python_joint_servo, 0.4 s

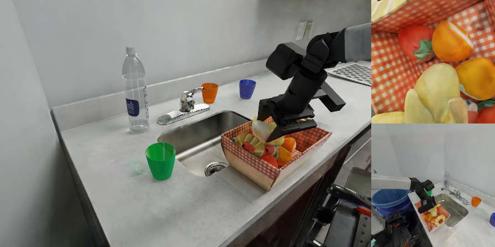R joints -1 89 69 -51 12 109, 360 0 107, 32 -21 -93, -87 33 -37, 59. Camera 87 469 418, 69 -51 -50, -59 -81 1
arm.servo_j([-0.017, 1.555, 1.200, -0.886, 0.204, 1.900])
arm.gripper.move(0.059)

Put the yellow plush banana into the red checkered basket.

arm.servo_j([-0.020, 1.557, 1.179, -0.866, 0.213, 1.904])
arm.gripper.move(0.057)
